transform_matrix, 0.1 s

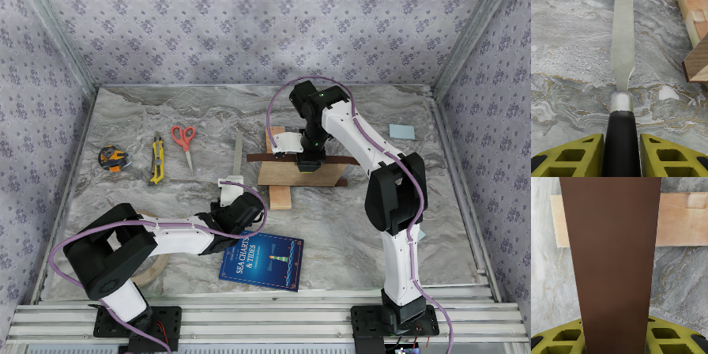R 377 -101 126, 0 13 -99, 100 4 0, 22. L 302 85 57, 78 -1 -63, -2 -100 0, 21. Camera -144 3 971, 49 0 -87, 0 -100 0
right matrix: -0.038 0.999 -0.001 0.377 0.991 0.037 0.131 -0.101 0.131 0.004 -0.991 0.126; gripper: 0.022
left matrix: 0.629 -0.015 0.778 0.302 -0.006 -1.000 -0.014 0.085 0.778 0.004 -0.629 0.057; gripper: 0.021

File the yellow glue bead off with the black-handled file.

right matrix: -0.057 0.998 -0.012 0.374 0.991 0.059 0.122 -0.097 0.122 -0.005 -0.992 0.121; gripper: 0.000
left matrix: 0.627 -0.042 0.778 0.315 -0.031 -0.999 -0.029 0.100 0.778 -0.006 -0.628 0.061; gripper: 0.000
